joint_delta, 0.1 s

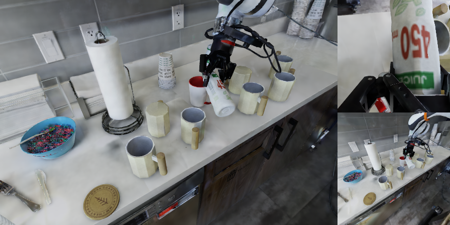R joints -7 26 6 -88 25 94 1, 601 97 153, -30 47 -83, 23 88 41, 57. Camera 187 505 521, 67 -36 -65, -51 -86 -5

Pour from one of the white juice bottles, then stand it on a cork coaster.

R468634513679570355577461
